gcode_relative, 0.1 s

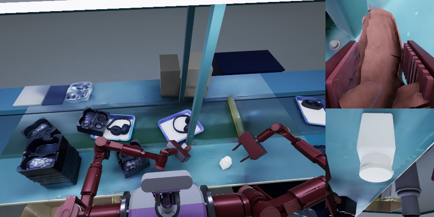R 337 -510 135, -14 53 -84, -96 -28 -1, 79. L 428 -174 84, 40 -55 -73, -81 -59 0, 30. Camera -128 17 1215, 65 -4 -76, -7 -100 -1

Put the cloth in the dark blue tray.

T1 G91 G1 X0.0 Y0.0 Z0.0 A0.0 B0.0 C0.0 S80.0
T2 G91 G1 X-1.4 Y17.3 Z13.9 A-0.5 B-0.4 C1.6 S0.0
